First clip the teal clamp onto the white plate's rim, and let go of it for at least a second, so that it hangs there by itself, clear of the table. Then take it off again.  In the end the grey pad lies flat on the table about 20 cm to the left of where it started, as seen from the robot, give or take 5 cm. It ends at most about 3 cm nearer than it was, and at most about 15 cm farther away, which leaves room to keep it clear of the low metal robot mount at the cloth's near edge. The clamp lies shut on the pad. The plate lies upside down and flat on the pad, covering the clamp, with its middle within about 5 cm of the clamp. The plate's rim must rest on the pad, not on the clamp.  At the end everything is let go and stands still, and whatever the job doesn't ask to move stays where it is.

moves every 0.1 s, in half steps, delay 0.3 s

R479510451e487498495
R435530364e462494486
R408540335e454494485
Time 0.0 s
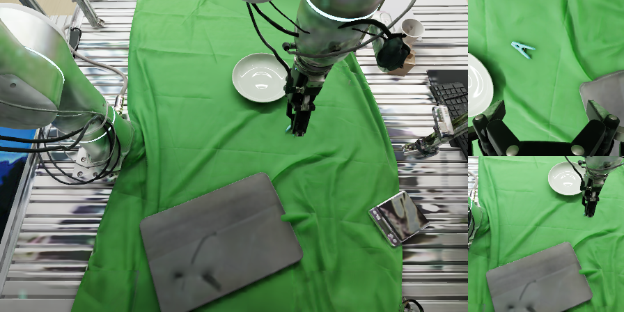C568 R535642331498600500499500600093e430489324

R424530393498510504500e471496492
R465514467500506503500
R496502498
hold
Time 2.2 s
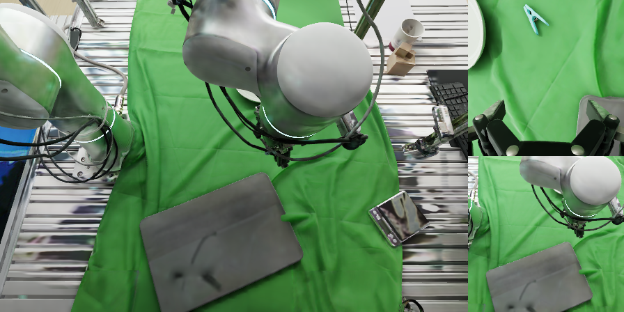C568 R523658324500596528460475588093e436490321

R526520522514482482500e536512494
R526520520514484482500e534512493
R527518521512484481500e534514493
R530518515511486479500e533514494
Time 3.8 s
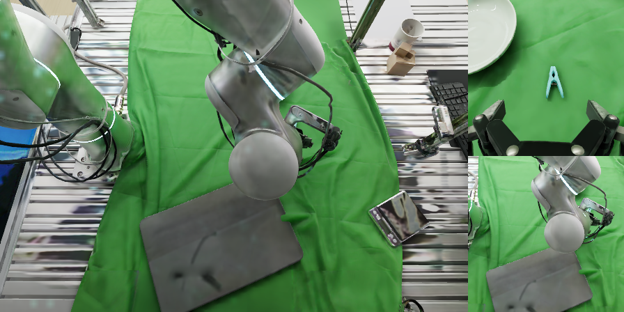C568 R540671340528578555414495551093e458499317

R511500498e506504497
R509500498e504502499
R507498499
R507498499
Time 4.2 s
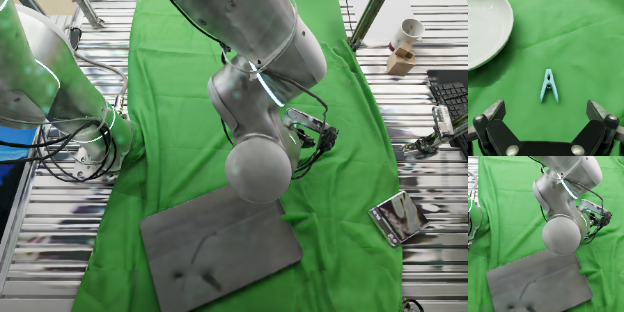C568 R542672340531577556413499549093e460500316

R507498499
R506498500
hold
hold
hold
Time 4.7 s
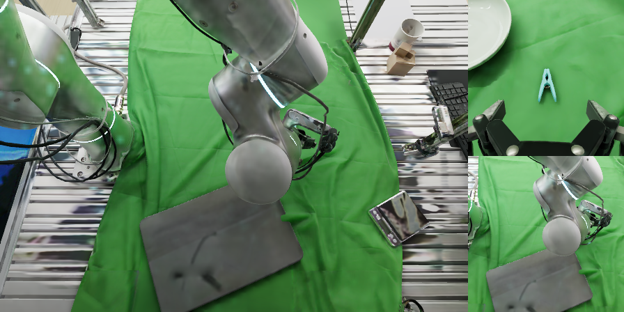C568 R543672339532577556413499550093e460500316

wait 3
R505510506499498499460
R508520512499496499460
R509524516500496500460
R506524516501496501470
R505524512500498500487
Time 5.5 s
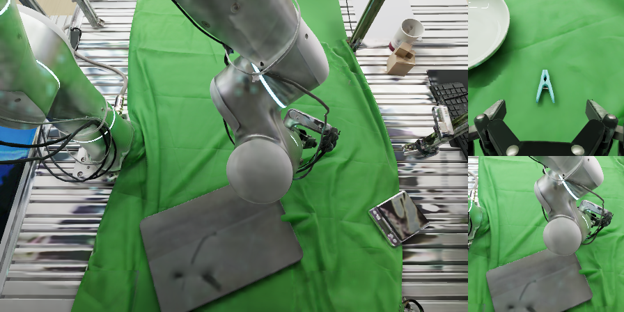C568 R544673340532577556413500549083e461501316

R503518506500500500486
R498512504500500500493
R501504501500500500460
R501500501500500500463
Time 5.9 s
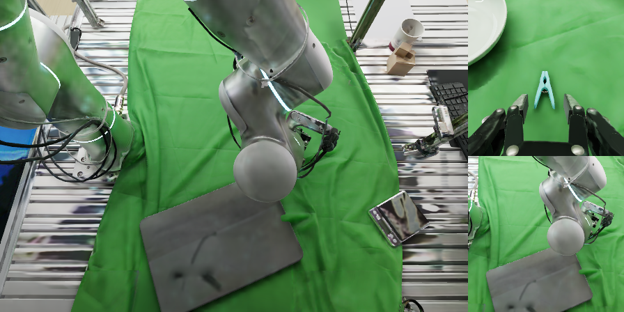C568 R545678342531577556412500548043e466504316

R500500500500500500463
R500500500500500500476
R500500500500500500488
R500500500500500500488
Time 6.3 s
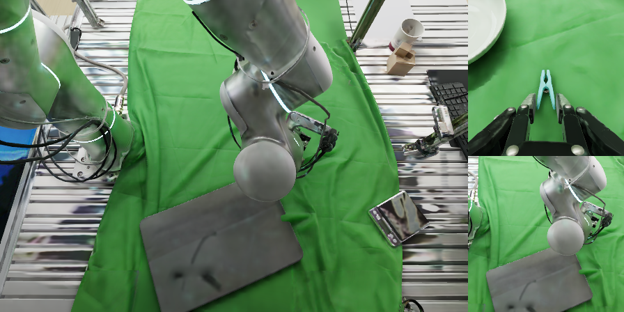C568 R545679342531577556412500548018e467504316

R500488500500500500488
R500476500
R500468500
R494468503
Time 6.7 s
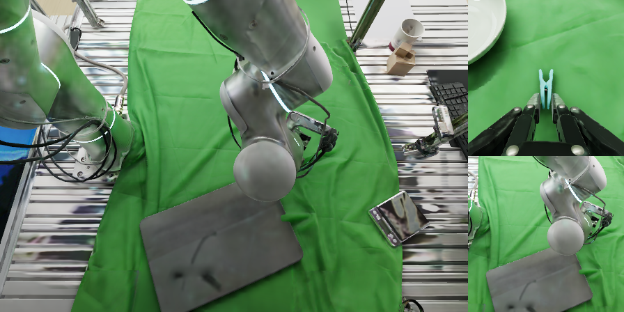C568 R545679342531577556412500548012e466504316

R491478502
R483486505499506514490
R470492509499512528490
R477492513498506518490
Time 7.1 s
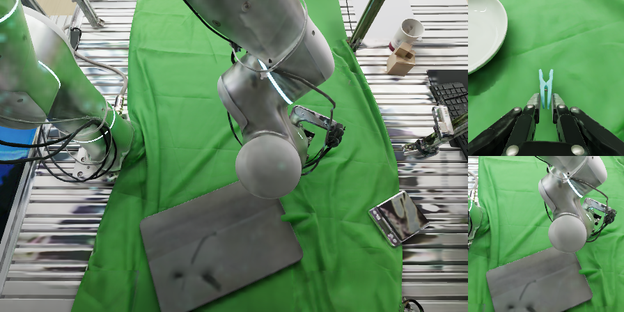C568 R546673342531576556412501548012e462501317

R477492513499508520490
R468492510499514528490
R478492509498508518490
R478492512499508520490
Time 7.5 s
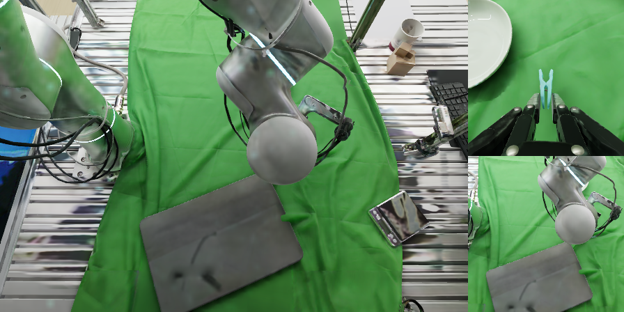C568 R543671344524581554417488554012e459499320

R468492510500514530490
R480492508501508518490
R484490506499508517490
R479490506497514527490
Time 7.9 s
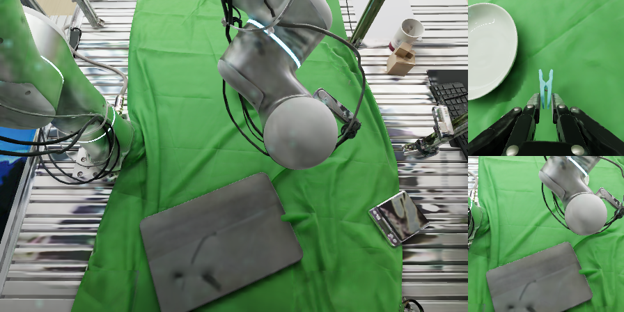C568 R538669346514584552426473562012e457498324

R488490508499508517490
R493488510499508517490
R483488508499516528490
R491488508501510518490
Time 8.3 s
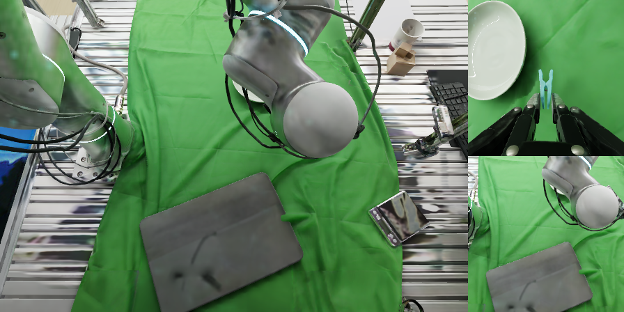C568 R533668348504586551437462568012e456497326

R494490505499508517490
R481490506499514528490
R490492507499510517490
R494492505499510517490
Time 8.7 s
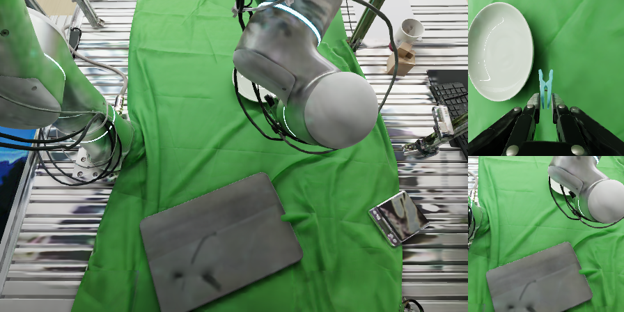C568 R530666350494586551450453573012e457497327

R481492509499516528490
R491494505499508520490
R494494503499508517490
R484492506499516528490
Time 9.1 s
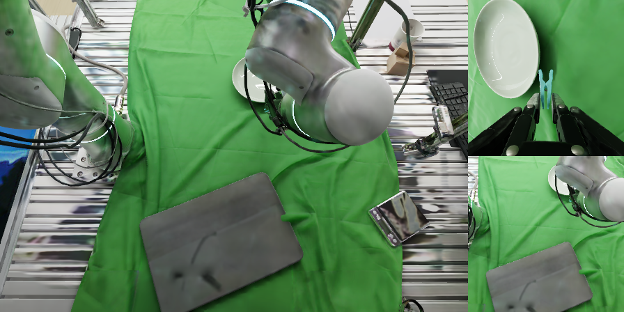C568 R526664352484584552466446577012e459498328

R490496504499510520490
R494496503499510517490
R484492509499514525490
R488496505499510520490
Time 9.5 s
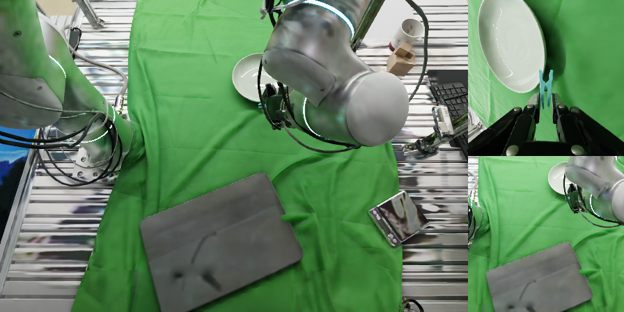C568 R522663354475580554482442579012e462500329

R494498503499510517490
R488496505500512521490
R488498505500510521490
R493498504499510520490
